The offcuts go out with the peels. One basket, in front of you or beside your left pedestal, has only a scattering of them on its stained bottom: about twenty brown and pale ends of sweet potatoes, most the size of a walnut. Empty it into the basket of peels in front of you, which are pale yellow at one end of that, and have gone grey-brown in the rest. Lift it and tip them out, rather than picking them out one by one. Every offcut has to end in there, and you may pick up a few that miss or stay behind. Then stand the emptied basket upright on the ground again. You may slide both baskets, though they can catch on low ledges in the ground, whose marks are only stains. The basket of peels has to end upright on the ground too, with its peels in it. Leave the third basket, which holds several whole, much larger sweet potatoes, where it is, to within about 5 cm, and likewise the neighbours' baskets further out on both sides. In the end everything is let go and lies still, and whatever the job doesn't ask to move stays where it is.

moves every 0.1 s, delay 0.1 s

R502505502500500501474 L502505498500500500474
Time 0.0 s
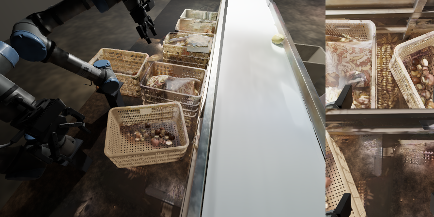C552 R438610296545588487471501404088 L488608453548586486471500404088

R503510505500499501474 L504510497500499500474
R508523512500498503475 L508524492500498501474
R511533516500498505491 L512535489500498502488
R517548524501496509500 L518551483500496503500
R519558528501495512500 L521560481500494503500
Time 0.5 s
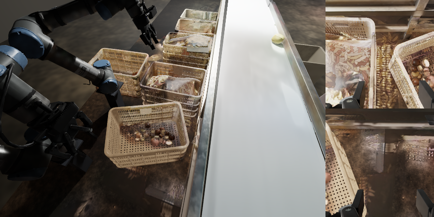C552 R441621301540591488473499404062 L492620450547587487474500404062

R522565533501492517500 L523568478500492505500
R521566533501491520500 L523569478500491506500
R521566533502489525500 L524569478500489507500
R520566533502488527500 L523569478501487507500
R520564532502487529500 L522567478501486508500
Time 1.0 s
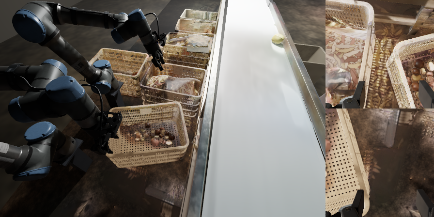C552 R451651316508599494489495401062 L503651440541591494489499401062

R519563532502487529500 L522567478501486508500
R518564530502487528500 L521568480500486508500
R518566528502487527500 L520570482500487507500
R514566522502489522500 L515568486500490506500
R511563517502492518500 L511566488500492505500
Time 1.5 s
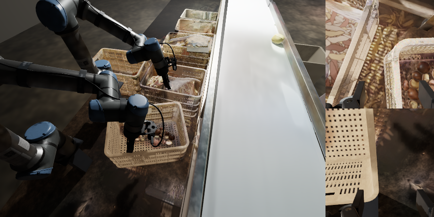C552 R459681329467594495511498401062 L513681431530595503510499401062

R505553510501496509500 L506555493500496503500
R505545506500498504500 L503546496
R501529502 L501529499
R501520501 L500520499
R500509500 L500509500
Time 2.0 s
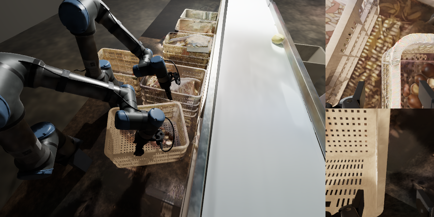C552 R461699331459591494514500401062 L514700429528596504514500401062

R500505501 L499505500
hold
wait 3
R502508501 L502508500
R503516501 L504515501
R503529501500501500500 L504528501
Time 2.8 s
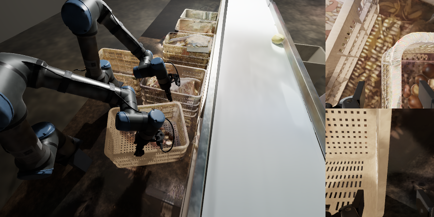C552 R461702332459591494515500401062 L515703429528596504514500401062

R502536501 L503535501
R500541500500501500487 L501541500500500500487
R500541500500500500487 L501541500500500500487
R499534500500500500475 L500535500500500500474
R500528500500500500487 L500529500500500500486
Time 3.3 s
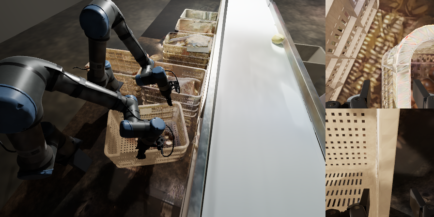C552 R462719332460591494514500401048 L516720429528596504514500401049

R500518500500500500477 L499518500500500500476
R500513500500500500489 L500513500500500500488
R500505500500500500480 L500505500500500500480
R500502498500500500490 L500502502501500500489
R499499498500500500476 L499497501501500500476
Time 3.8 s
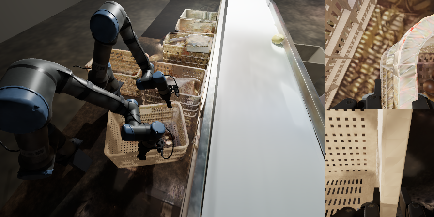C552 R462724333460591495514501401016 L515725428528596502513499401018

R498497498499500501484 L500495502502499500483
R498497497499500501486 L501495502501499500485
R498498497499500501487 L503496502501499499487
R499499497499500500487 L504496502500500499487
R500499497499500500487 L504496502501500499487
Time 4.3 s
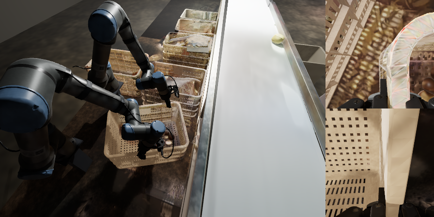C552 R462723333460591495514501401014 L515725427527596503514500401014

R499499497 L504497502
R499499497 L504497502
R499500497 L504497503
R499500497 L504497503
R498499498 L503496502
R498499499 L502496502
R496498501 L499495502
R494497503 L496495501
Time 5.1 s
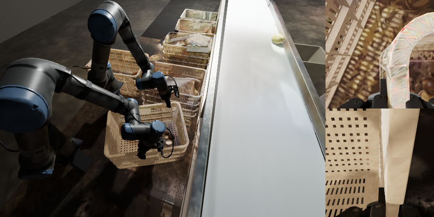C552 R462723333460591494514500401014 L514725428527596504513500401014

R490497504 L492495502
R489497504 L489495503
R486495504502500499490 L485490504500500498490
R485493504 L483485503501499498490
R483487502504499497490 L479472502503499497490
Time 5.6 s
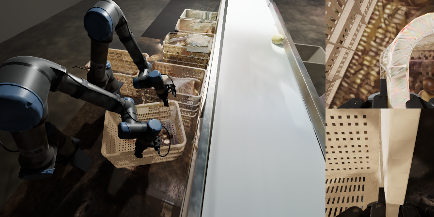C552 R456722335460591495514501401014 L508722429528596505514501401014

R483483500504498496490 L477462502504498496490
R483475498506497494490 L473447501505498494490
R485470497506497493490 L472439500506497493490
R487465496507496492490 L470430500506496491490
R489463497506496491490 L470427500506496491490
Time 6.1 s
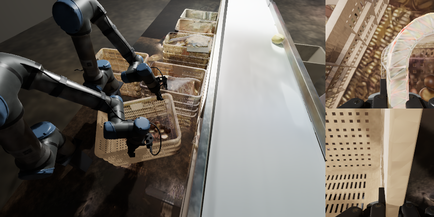C552 R448711334468595501518507402014 L496699430536592514518508402014

R492461498506495490490 L470426501505495490490
R494460498506496489490 L472425500506495489490
R499458499506495489490 L474423500505495488490
R500457500506495489490 L475422500505495488490
R504457502506495488490 L476422501505496488490
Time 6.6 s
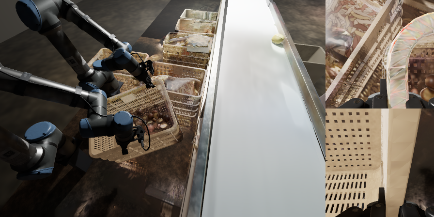C552 R445693333483598507527512405014 L483666430549584525527512405014

R506456502506495488490 L477421500506496487490
R509456506507496488490 L480420501506496487490
R512455507507496488490 L481420502506495487490
R515454512508496488490 L485419504506496488490
R518454515508496488490 L487418505507496488490
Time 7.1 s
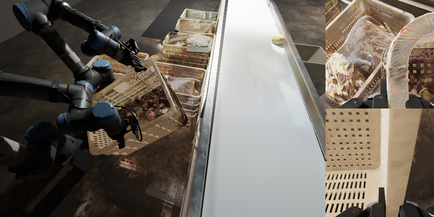C552 R449674335500599517536515408014 L473631431561570536537516408014

R521454521509497488490 L492418508508497488490
R523454525509497489490 L494418510508497488490
R526455532510498489490 L500419515509498489490
R528456537510498490490 L503419517509498490490
R530460545511500491490 L510422521510499491490
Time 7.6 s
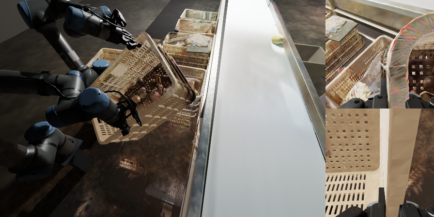C552 R459655347516594531543522412014 L472595436570553548543522412014

R531461548511500493490 L513424523511500492490
R531468553512500494490 L518432526511501494490
R532471554511500494490 L520437527511501494490
R527480548509501496490 L519452524509501496490
R523484541508501497490 L516461520507501496490
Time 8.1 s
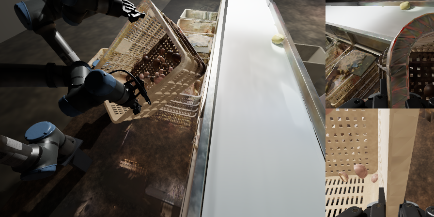C552 R473641369524586545545531416014 L479567447575538555545532417014

R515491527506501498490 L511476513504500498490
R511493519504500498490 L507483509503500498490
R504497508 L503492504
R502497504 L500494503
R501498501 L499497501
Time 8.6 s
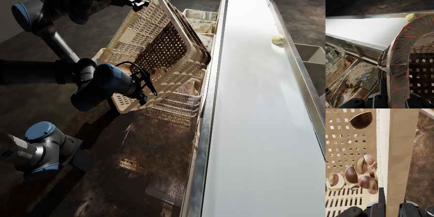C552 R477639377526583550545535418014 L483561451575534556545536418014

L499498501
L499498501
L499497501
L499498501
L499498501
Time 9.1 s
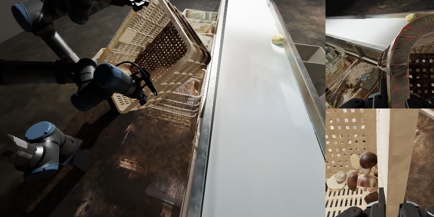C552 R477639377526583550545535418014 L483560451576534556545536418014

hold
hold
hold
R502499505 L502496502
R505498510502500500490 L504493504501500499490
R512496524504501499490 L511485510504501498490
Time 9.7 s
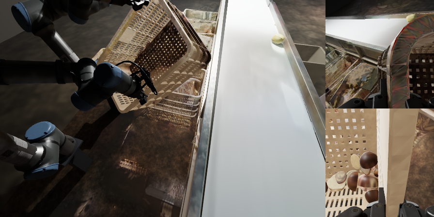C552 R478638379526582550545535418014 L483559452576533556545535418014

R518494535507502498490 L516481515507501498490
R526495554509502498490 L525474525510502498490
R532497564511502498490 L530472530511502498490
R536503576513502497490 L535475535513503498490
R537508578514502497490 L535480535514503498490
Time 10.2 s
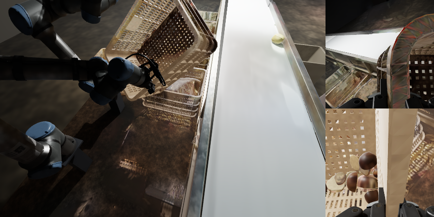C552 R490637402531573561544546423014 L494547463578521558545545423014

R537515580514502497490 L535488535514503498490
R538518578513502498490 L534494533513503497490
R538523578513503497490 L532500531513503497490
R538524577513503497490 L531503530514503496490
R537526577513504496490 L528507528514503496490
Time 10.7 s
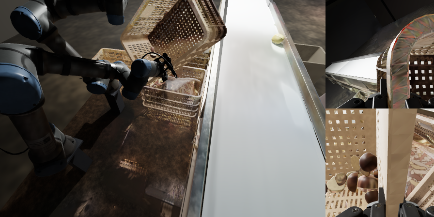C552 R508644438537556574545559433014 L508544478581505558545559433014

R538526576513503496490 L526509526514503495490
R538526575514504495490 L522511522514504495490
R539526574514504494490 L520513520514505494490
R538523568514505492490 L513514515514505492490
R539520564514505491490 L508514511514506491490
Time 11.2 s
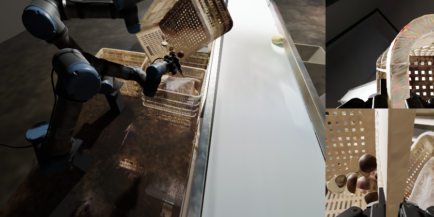C552 R526655472546535582547568444014 L518548489584484552547568444014

R536514553513505490490 L501512504514506490490
R533509544512505490490 L496510500513506490490
R528502530510506490490 L490507492511506489490
R525498524510506490490 L487505489509506490490
R522493514509506490490 L483502485509506489490
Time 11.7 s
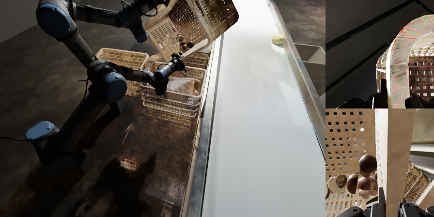C552 R540657491557511582554570453014 L515552489583461540555569453014

R521491510508506489490 L481502483508507489490
R519488503508506489490 L477501479509507489490
R518485500508506489490 L476500476508507489490
R515482494508506489490 L474500472509506489490
R514480490507507489490 L472499469508507489490
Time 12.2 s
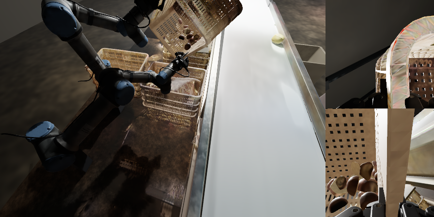C552 R549650493563489577563565457014 L505552480577442526563565457014

R512479485508507489490 L471500466509507489490
R512477482508507490490 L470500464508507489490
R510475478508506490490 L468501461509506489490
R509475475508506490490 L468502459509506490490
R506475472509506490490 L467504455510506490490
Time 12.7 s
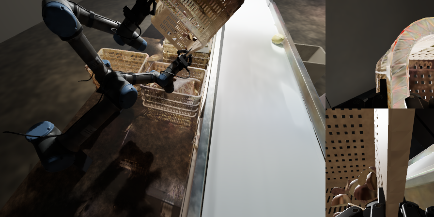C552 R552639485566468568570559459014 L491551465568427510570559459014

R505475471510506490490 L467505453510506489490
R503477470510505490490 L467509452510505489490
R503478469510505490490 L468511452510505490490
R500479467510505491490 L467514450511504491490
R499479465510505491490 L467515449511504491490
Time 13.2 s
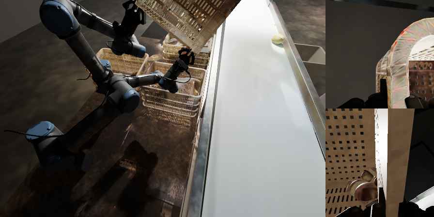C552 R552627472563446556577553463014 L476555444554416493576553462014

R496482462511505493490 L467516447512505492490
R494482460511505493490 L468516446512505492490
R493486461512505496490 L472516447513505495490
R494486462512505497490 L475514448513505496490
R497491472512504499490 L484512459512504498490
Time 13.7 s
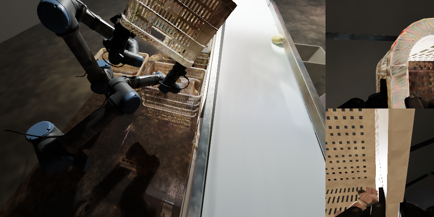C552 R548619455560431540580551467014 L463561421544414474579551467014

R500493481510503499490 L490510468511503499490
R503497492507502500490 L496508481507502500490
R503500496504501501490 L499506487505501500490
R504501499 L499504494
R503502500 L500503497
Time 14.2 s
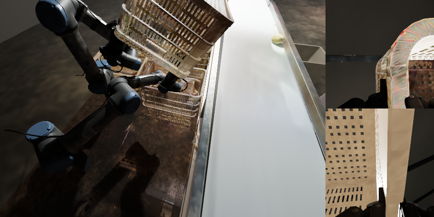C552 R548616450560426530580553471014 L460564412542417463580553471014

R503502501 L500502499
R503503500 L500502499
R503502500 L499501498
R503502500 L500501498
R502502500 L500501498
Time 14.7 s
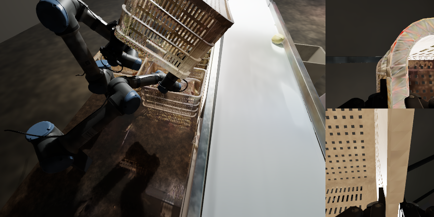C552 R548616450560426530580553471014 L460564412542417463580553471014

R502502500 L500502499
R503502500 L499502499
R503501500 L499501499
R503501500 L499501498
R503502501 L500501498
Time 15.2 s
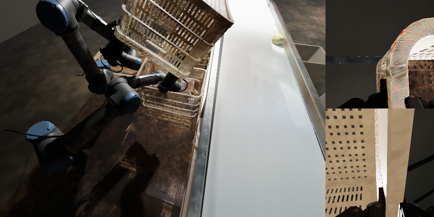C552 R548616450560426530580553471014 L460564412542417463580553471014

R503502500 L500502498
R503502500 L500502499
R503503500
R503502500
R503502500
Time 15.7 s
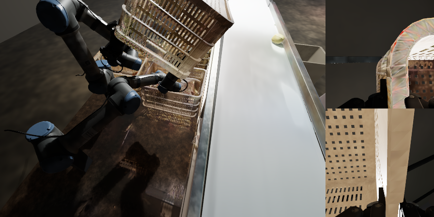C552 R548616450560426530580553471014 L460564412542417463580553471014

R503502500
R502503501498500502490 L502498501499501502490
R502505503497500503490 L504495504498500503490
R501509506493499506490 L512486513494499506490
R500511508491498508490 L517480519492498508490
R497517511486496512490 L525471527487497511490
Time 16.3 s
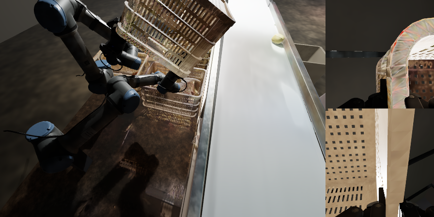C552 R547620451564432536577555468014 L464560416547417469577556468014

R494519511484495514490 L528467530485495513490
R487522507482494516490 L530465532482493515490
R483521502483494516490 L528467530483493516490
R477521494483494517490 L526470528483494517490
R473520490484494517490 L526472528483495517490
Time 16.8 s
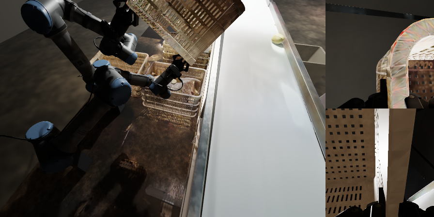C552 R541629455572460557567563460014 L477545430567426496567563460014

R468522484484495518490 L525477526483495518490
R465522481484495518490 L525482524484495518490
R461521476484496519490 L524487521484495519490
R458520473485496519490 L525490519485496519490
R455518467485496520490 L524495515485496520490
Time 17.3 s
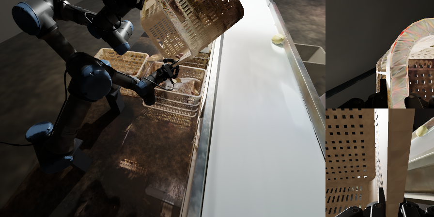C552 R524639446573498568551568448014 L489536442585451519551568448014

R453516464486496520490 L523499513485496520490
R451512457485496520490 L519503508485495520490
R450509453485496519490 L517506507485495519490
R449503444484496517490 L510509502484495517490
R449500439484496516490 L506512500483495516490
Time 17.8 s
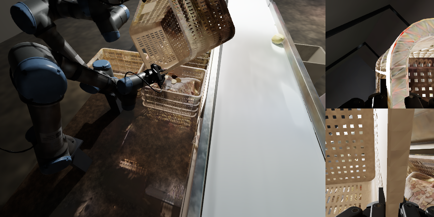C552 R501644427563535569534567435014 L497538447593485535535567435014

R451495432483495513490 L496516495482495514490
R453493429482495512490 L490519494482495513490
R455493426482494509490 L481524490481494511490
R456493426482494508490 L478528488482494510490
R460496426483494506490 L473535485482494508490
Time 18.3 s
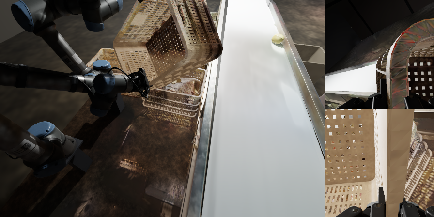C552 R480642395548564560530552420014 L492546444589515544530552420014

R461497427483494506490 L470539484483494507490
R465503431484494505490 L469547482483494507490
R466506434484494505490 L470551481484494507490
R469513437485494505490 L471561481484494508490
R469517438485494506490 L472567480484495508490
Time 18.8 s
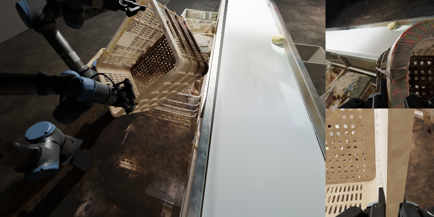C552 R463644364537582545534533412014 L478566437582535546535533412014

R469529438484494509490 L475588480483495511490
R468538437482495511490 L479604480482495513490
R472550448483497514490 L491618484483496517490
R477555459485498516490 L502621487484499519490
R484560475488500518490 L517621493487501520490
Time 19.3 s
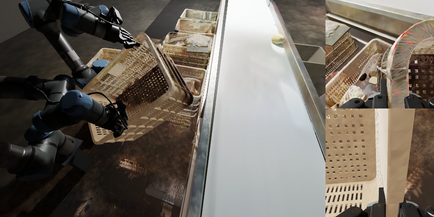C552 R450663338517596523535516408014 L471610431568562538537516408014

R489561482490501519490 L523621496488503521490
R494562491491503519490 L530620499490504521490
R497563494492504519490 L531620499491504521490
R502562498491504518490 L533620499491504520490
R506562500492504518490 L533620499491505520490
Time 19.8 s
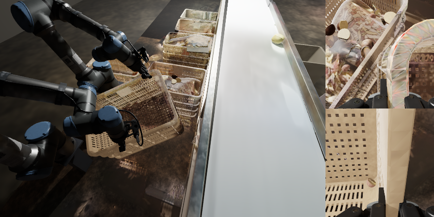C552 R447692332488599508527511404014 L485663430547585524528511405013

R510557502492504515490 L532613499491505517490
R512553502493505513490 L530606498492505515490
R513544503493504510490 L525590498493504512490
R513538503494503509490 L521579498494504511490
R512527503494502506490 L517559497494503507490
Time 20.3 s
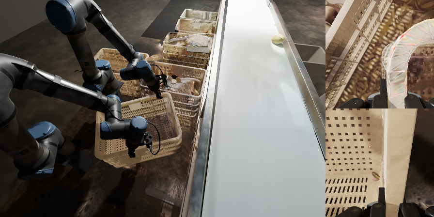C552 R452714333468595498519504402014 L499707430529595510520505402014

R510522503495502504490 L513550497495502506490
R507513503497501502490 L507533498496501504490
R505510503498501501490 L503524498497501503490
R502504502 L499512498
R501502501 L497507497
